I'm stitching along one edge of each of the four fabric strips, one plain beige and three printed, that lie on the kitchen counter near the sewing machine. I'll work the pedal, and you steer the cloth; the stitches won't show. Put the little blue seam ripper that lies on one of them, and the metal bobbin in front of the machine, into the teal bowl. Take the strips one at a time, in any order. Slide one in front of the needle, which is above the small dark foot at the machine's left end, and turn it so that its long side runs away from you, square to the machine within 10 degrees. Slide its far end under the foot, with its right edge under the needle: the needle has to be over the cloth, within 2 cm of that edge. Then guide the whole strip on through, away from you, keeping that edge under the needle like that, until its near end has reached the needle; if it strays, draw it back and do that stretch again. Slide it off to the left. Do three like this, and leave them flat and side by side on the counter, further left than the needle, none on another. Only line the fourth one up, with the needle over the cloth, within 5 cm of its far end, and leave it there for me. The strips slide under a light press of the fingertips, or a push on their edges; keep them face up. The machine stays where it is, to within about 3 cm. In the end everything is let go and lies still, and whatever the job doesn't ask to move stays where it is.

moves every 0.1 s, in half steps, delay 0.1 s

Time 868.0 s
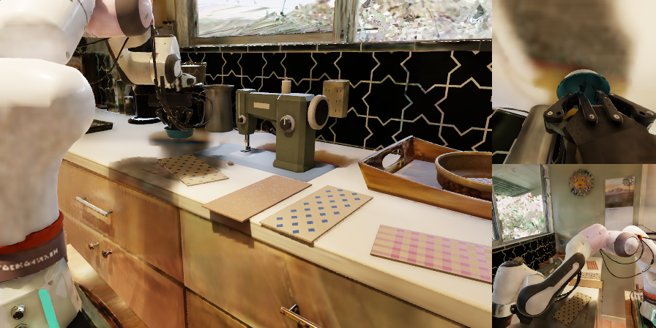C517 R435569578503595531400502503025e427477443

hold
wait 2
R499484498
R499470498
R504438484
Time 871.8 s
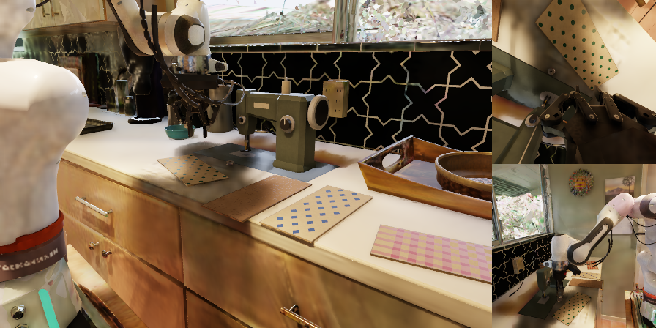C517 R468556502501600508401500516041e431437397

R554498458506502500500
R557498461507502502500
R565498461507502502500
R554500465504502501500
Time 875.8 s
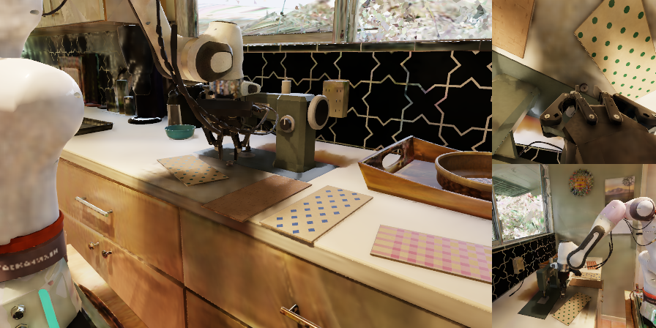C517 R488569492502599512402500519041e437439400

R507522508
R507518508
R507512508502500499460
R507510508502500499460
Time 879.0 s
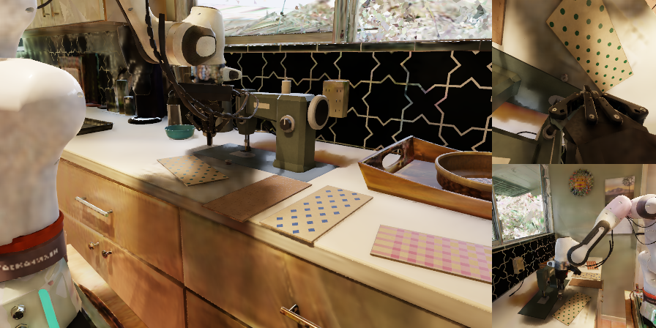C517 R475561499500599514402497517000e433437397

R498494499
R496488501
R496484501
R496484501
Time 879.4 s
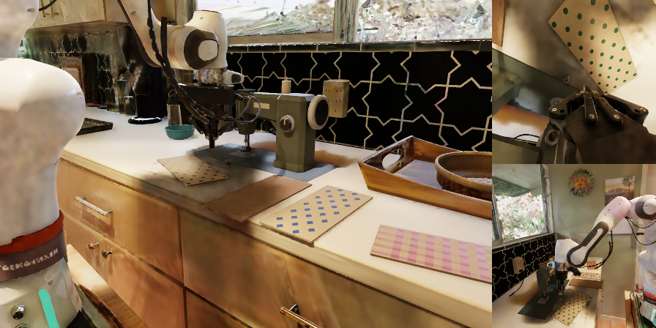C517 R476562499500599513402497518000e434438398

R500486500500504500514
R505488496500508500500
R519492492498520499510
R528496487496530499500
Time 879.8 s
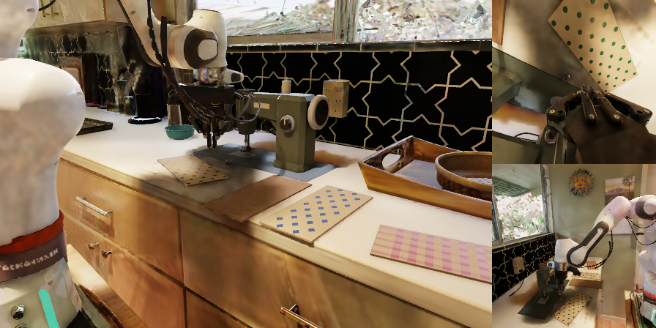C517 R476562500500599514402497519013e434438398

R536498487494536500512
R540500486493538498513
R538502486491534497510
R534504488491530497511
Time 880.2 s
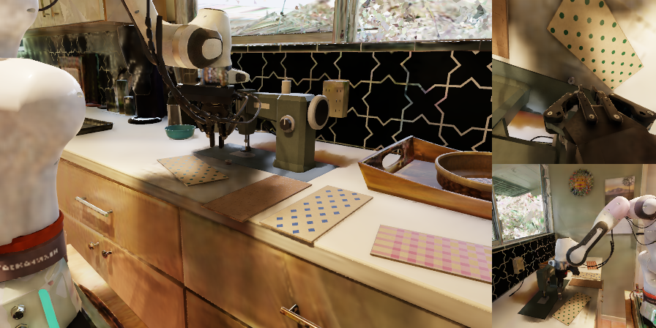C517 R480561498501599513406496534026e434438398

R530506489491526497510
R528508489491524497508
R526508490491522497500
R526506490491520497500
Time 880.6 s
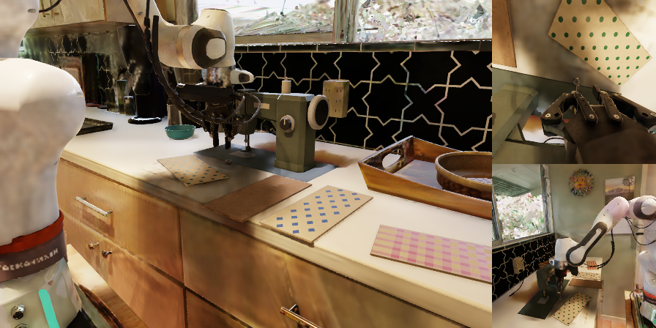C517 R484562497503599512411497545037e435438398

R524506490491518499500
R520504492491514499500
R515504493491510499500
R510502493491506499500
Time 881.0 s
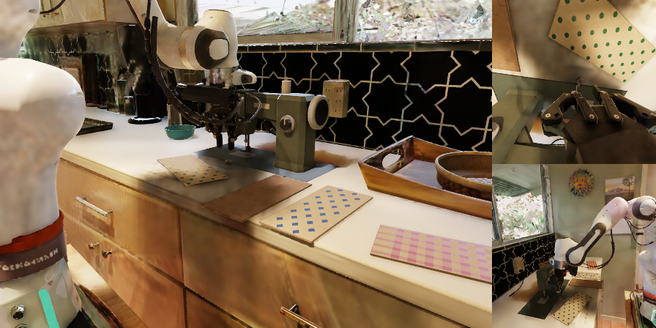C517 R486562497504599511414498551037e435438399

R508502491491504499500
R508502491491504499500
R508502491491504499500
R506502494493504498500
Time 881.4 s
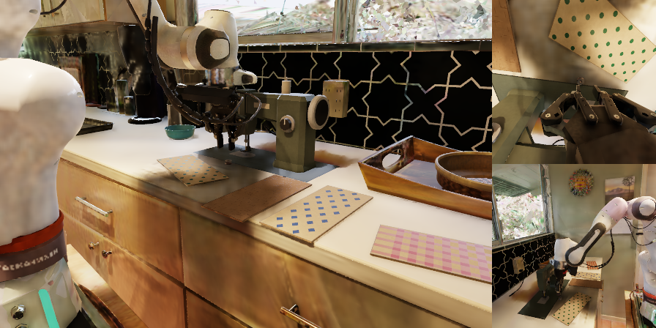C517 R487562497504599510415498552037e435439399

R505502496
hold
hold
hold
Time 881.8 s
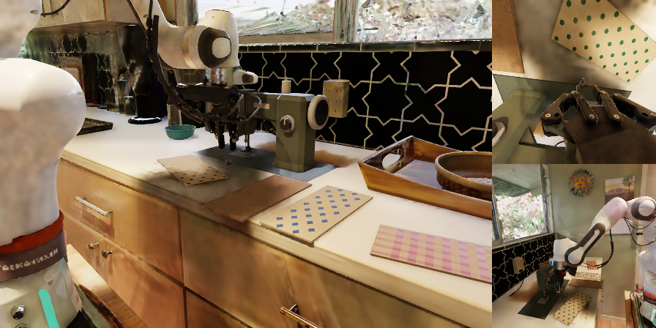C517 R487563496505600507415500553037e436439400

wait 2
R500508500
R500520500
R500528500
R500532500
R501532504
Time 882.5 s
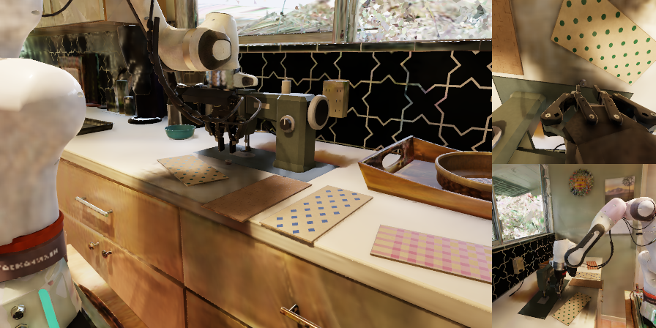C517 R487565495505600506415501553037e436440401

R502526506
R502522508
R502520508
R500520508
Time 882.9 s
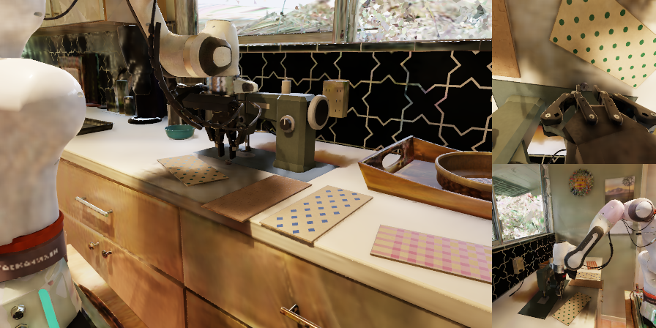C517 R487569495504600505415501553037e437441403

R500520508
R500514506
R500510506
R500506506506500500464
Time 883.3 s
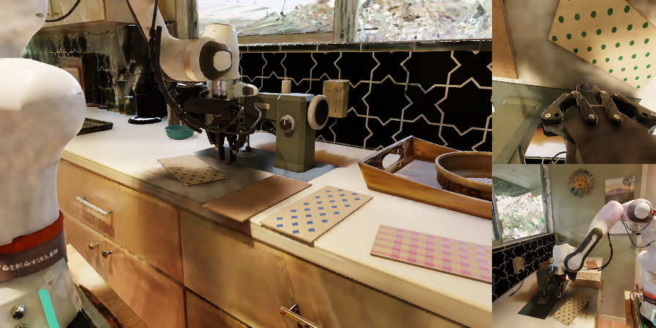C517 R487571495505600505415501553037e437441404

R500504506506500500464
R500502506506500500467
R500502506506500500476
R497502505506500500481
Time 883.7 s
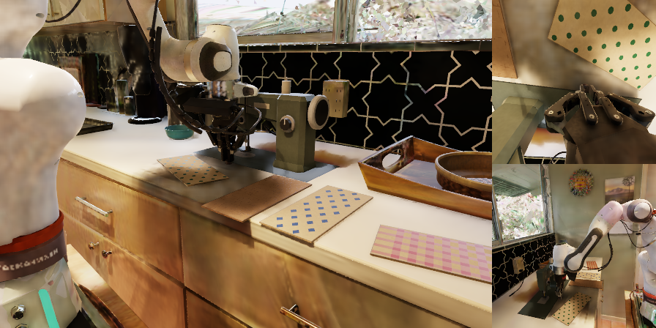C517 R488571496505600505415501553020e437441405

R496504501504500501481
R496504499502500501481
R495502497
R494502495
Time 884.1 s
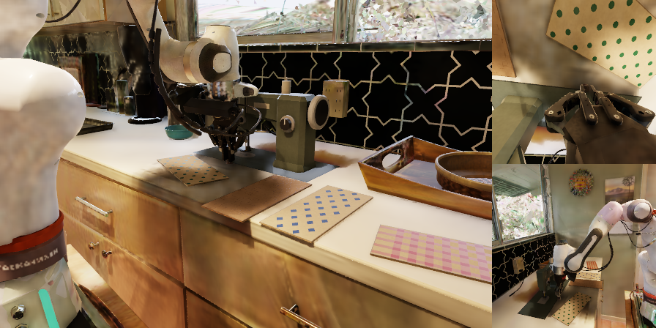C517 R488571497506600507416501554020e437441405

R494502495
R494502495
R494502495
R494502495
R494502495
R494502495
R496502495
R496502493
R496502493
R496502495
